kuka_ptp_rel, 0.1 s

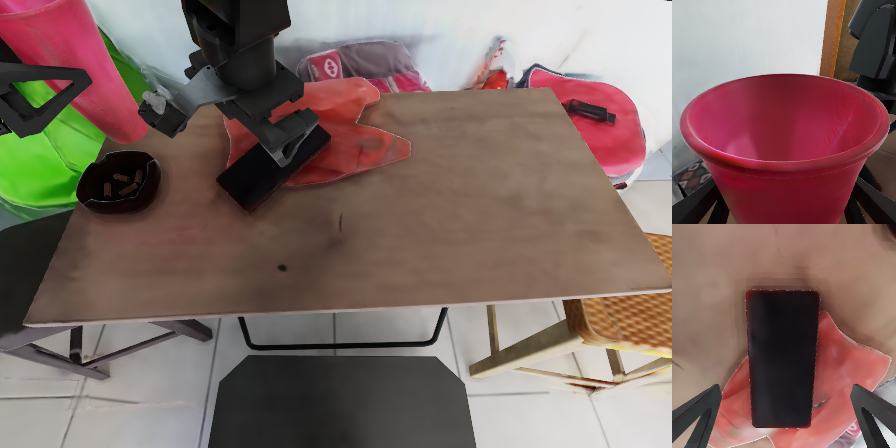R joints -95 -2 99 -78 -72 55 64, 500 119 92, 7 11 -99, 68 72 13, 97. L joints 73 -81 -89 95 72 -41 16, 529 309 167, 55 -83 -8, -84 -55 0, 75. Torso joints 168. Base. Camera 218 21 361, 49 0 -87, 1 -100 1

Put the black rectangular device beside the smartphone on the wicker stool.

R: PTP_REL {A1 0.35, A2 0.00, A3 -0.09, A4 0.02, A5 1.36, A6 0.13, A7 -0.14}
R: GRIP(97.6)
L: GRIP(68.4)
